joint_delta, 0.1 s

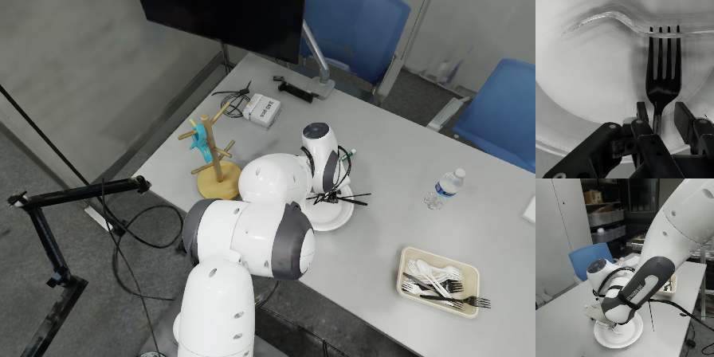R joints 25 51 -20 -93 -5 144 99, 695 42 24, 10 -29 -95, 99 13 6, 31. Camera 120 -36 1068, 43 26 -87, 51 -86 0

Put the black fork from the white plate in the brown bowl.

R504495496489485505507501
